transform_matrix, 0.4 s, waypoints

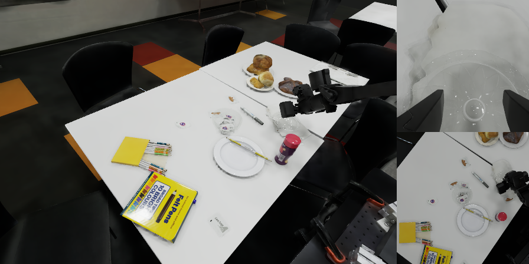R 529 -218 67, 58 -25 -78, -37 -93 2, 40. Camera 248 531 592, 54 -46 -71, -60 -80 7
matrix: 0.725 -0.374 0.578 0.529 -0.282 -0.927 -0.246 -0.218 0.628 0.015 -0.778 0.067; gripper: 0.040

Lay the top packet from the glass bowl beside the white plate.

matrix: 0.767 -0.278 0.578 0.529 -0.159 -0.955 -0.249 -0.204 0.621 0.099 -0.777 0.104
